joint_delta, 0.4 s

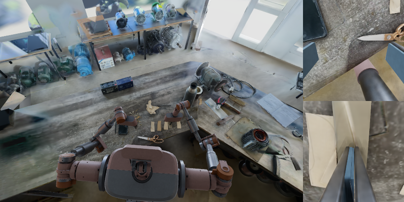R joints 146 -83 -127 -59 41 101 20, 517 -183 15, -2 12 -99, 16 -98 -12, 0. L joints -119 -93 138 -117 -31 126 -62, 391 143 171, 4 -18 -98, -12 -98 18, 78. Camera -128 -39 1388, 53 3 -84, 7 -100 1

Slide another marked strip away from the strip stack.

R498508499497503502498500 L500500500500500500500501
